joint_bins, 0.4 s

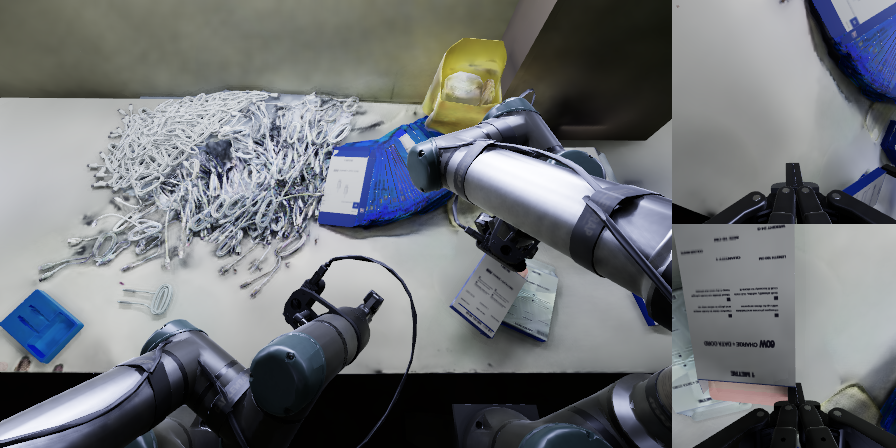R joints -70 -106 -110 -230 -84 59, 385 -328 77, 10 -5 -99, 63 78 2, 1. L joints -125 -82 -154 -1 85 -84, 236 -52 106, 43 -38 -82, 61 -54 58, 0. Camera 87 13 757, 46 0 -89, 1 -100 0

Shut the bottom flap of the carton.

115 127 129 129 127 114 0 128 128 128 128 128 128 1
